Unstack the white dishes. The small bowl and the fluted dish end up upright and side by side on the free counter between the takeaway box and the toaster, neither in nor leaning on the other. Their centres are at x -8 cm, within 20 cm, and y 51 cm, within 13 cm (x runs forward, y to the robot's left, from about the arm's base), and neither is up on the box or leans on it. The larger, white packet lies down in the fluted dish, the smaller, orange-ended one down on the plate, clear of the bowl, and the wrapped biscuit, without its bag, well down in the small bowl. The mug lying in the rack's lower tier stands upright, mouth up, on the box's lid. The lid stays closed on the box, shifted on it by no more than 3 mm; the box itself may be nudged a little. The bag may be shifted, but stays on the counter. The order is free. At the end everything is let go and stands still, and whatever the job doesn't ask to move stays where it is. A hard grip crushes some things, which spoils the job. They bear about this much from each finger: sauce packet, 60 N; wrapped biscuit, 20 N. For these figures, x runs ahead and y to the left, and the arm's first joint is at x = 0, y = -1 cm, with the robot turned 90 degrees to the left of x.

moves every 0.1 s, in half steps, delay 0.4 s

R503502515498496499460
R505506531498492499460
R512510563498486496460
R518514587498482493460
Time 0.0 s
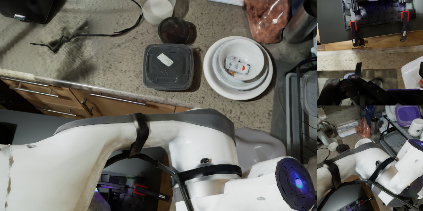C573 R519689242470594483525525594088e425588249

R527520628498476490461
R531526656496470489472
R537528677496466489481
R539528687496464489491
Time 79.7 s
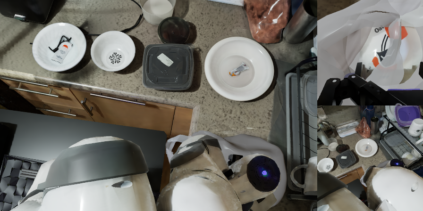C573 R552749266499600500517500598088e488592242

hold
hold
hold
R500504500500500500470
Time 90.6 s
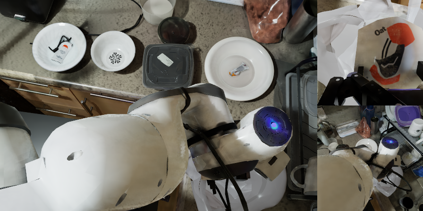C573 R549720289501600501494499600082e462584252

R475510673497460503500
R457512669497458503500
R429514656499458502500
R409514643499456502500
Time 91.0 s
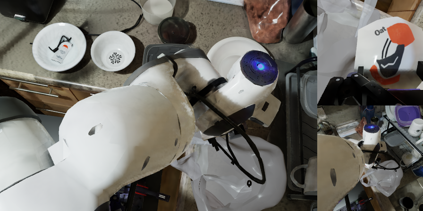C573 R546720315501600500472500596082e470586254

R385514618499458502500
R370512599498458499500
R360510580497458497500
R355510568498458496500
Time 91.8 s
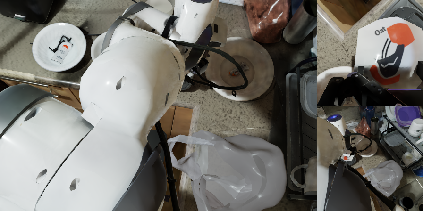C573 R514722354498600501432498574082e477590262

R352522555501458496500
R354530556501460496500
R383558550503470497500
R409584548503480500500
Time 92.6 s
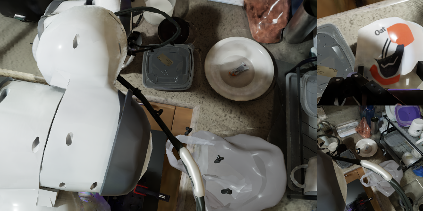C573 R469727366501600498408502538082e474592272

R495522527506502500500
R498510524507502498500
R497506521507502495500
R497508519505504497500
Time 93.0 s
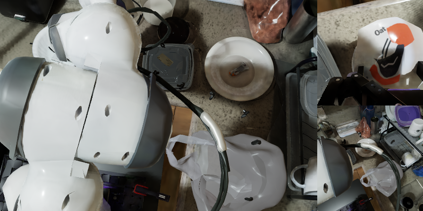C573 R466738368499600497407500537082e480597278

R495508515505502497500
R495506509
R499506504
hold
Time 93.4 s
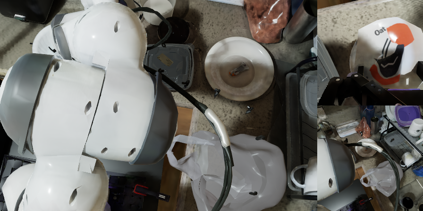C573 R466738369500600498407500537082e481599280

hold
hold
hold
hold
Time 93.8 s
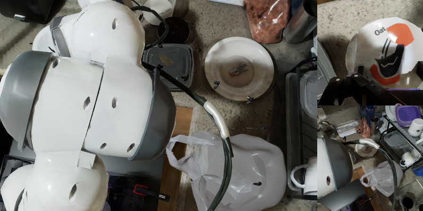C573 R465739371500600500407500537082e481599281

R500518500
R500540503
R500552503
R497556503
R496548502
R496538505
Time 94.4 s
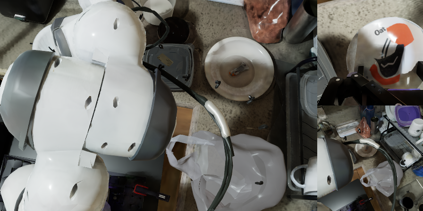C573 R466740371501600500407501537082e481600281

R498522506
R499510504
hold
hold
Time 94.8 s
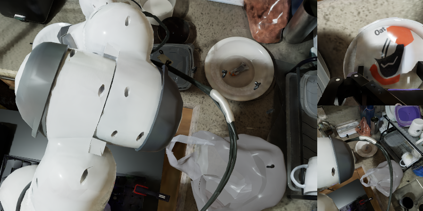C573 R466747370500600500407500537082e484603285

hold
hold
hold
R501500498500502500506
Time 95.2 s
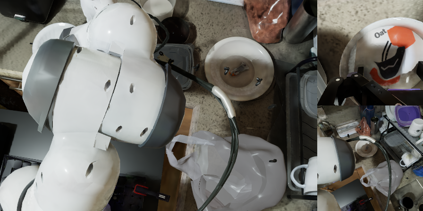C573 R466749371500600500407500537082e485605287

R501500498500500500506
hold
hold
hold
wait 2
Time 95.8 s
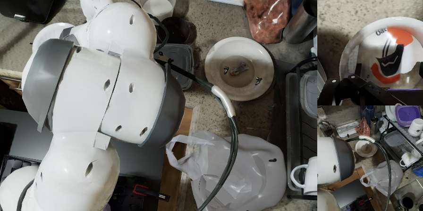C573 R466749371500600500407500538088e484605287

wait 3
R501472498
R501444498
R509402492
R521368481497498497500
R563370446492496488460
R600388412489492480460
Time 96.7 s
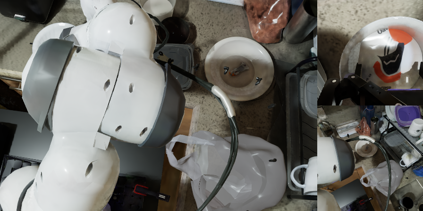C573 R465748372500600501407499538088e484603285

R630424383485488474460
R646450367485488471460
R651464361485486471460
R650468363485486471460
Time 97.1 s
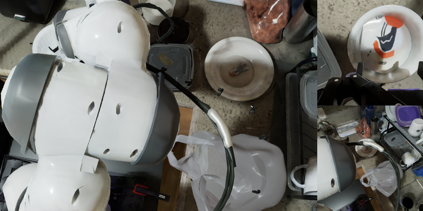C573 R472731373501600503407500537074e480597276

R648468371487486473460
R648466377489486472465
R650466381491486471475
R652468382492484469486
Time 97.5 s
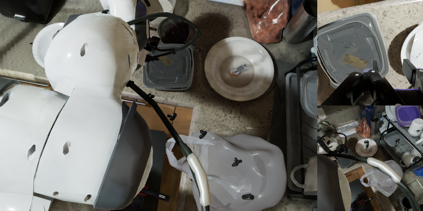C573 R492726359513599499406513532039e472590267

R650470384492484469495
R649472385491484471500
R648474387489484472500
R648476390491484474500
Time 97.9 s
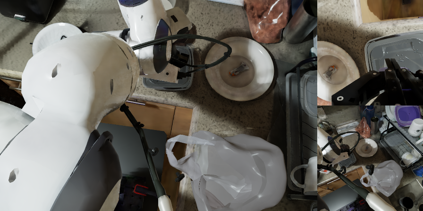C573 R518721342528596495408528525000e464586260

R647482391493486478500
R645488393493488481500
R645500396493490486500
R646510404495492490500
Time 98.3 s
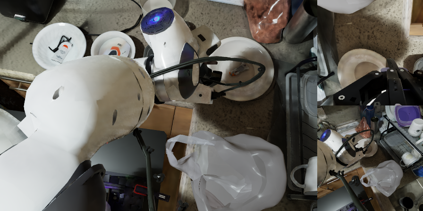C573 R542717326542590494411543518000e463585256

R649522412
R654532416
R656542420
R656550423503498505500
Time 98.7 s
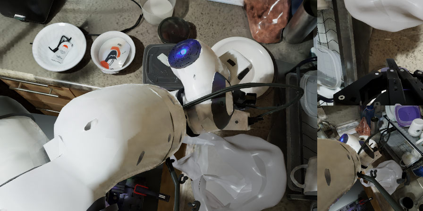C573 R564715308552585492416553511000e469586253

R631570444505496512500
R606590460506496521500
R576602479506496526500
R559608490508496531500
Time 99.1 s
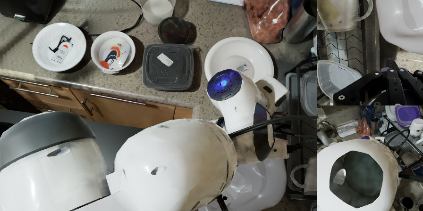C573 R585718293553584491417554511000e483590248

R524584484506496524500
R497556473505498515500
R464530471503500508500
R443508472
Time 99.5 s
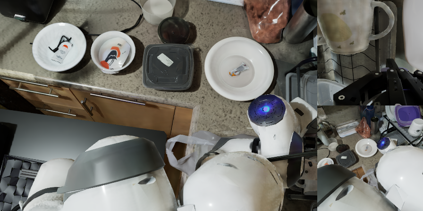C573 R597730286545589493412545511000e497597243

R423498473
R406494472
R402482466
R405472460500500500500
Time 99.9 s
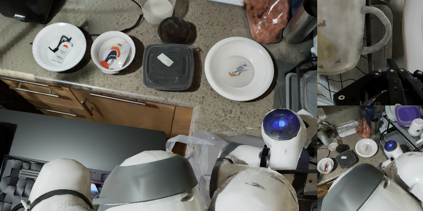C573 R596738284540592495409540512000e502601240

R441436452500498494500
R476402445501498490500
R505382439502496486500
R519376438500494484500
